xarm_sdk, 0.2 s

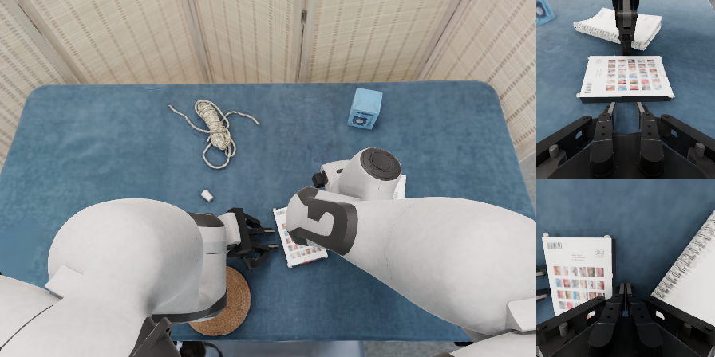R 473 -118 23, -5 13 -99, 34 -93 -14, 1. L 429 20 21, 23 -71 -67, -95 -31 0, 28. Camera 226 0 867, 40 4 -92, 7 -100 -1
right.set_servo_cartesian([473.2, -117.7, 22.9, -172.0, 0.1, 19.9])
right.set_gripper_position(13)
left.set_servo_cartesian([429.4, 20.0, 21.0, 179.7, -48.1, -71.6])
left.set_gripper_position(279)

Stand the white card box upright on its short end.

right.set_servo_cartesian([473.2, -117.7, 22.9, -172.1, 0.2, 19.9])
right.set_gripper_position(2)
left.set_servo_cartesian([428.3, 17.7, 19.8, 179.6, -47.9, -71.6])
